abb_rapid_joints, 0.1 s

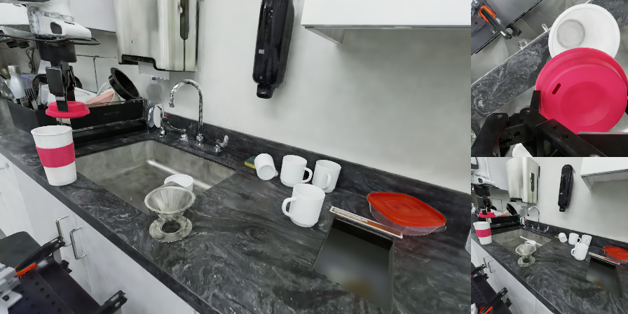R joints -7 -33 39 -142 23 113 53, 325 244 225, -1 0 -100, 58 81 -1, 81. Camera 29 -464 378, 80 47 -38, 53 -84 9
MoveAbsJ [-7.1,-33.2,39.4,-141.9,22.7,113.4,52.5], vmax, fine, tool0;
g_MoveTo 80.5;

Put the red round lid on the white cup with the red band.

MoveAbsJ [-5.2,-33.5,40.6,-142.9,23.6,114.3,54.6], vmax, fine, tool0;
g_MoveTo 40.4;
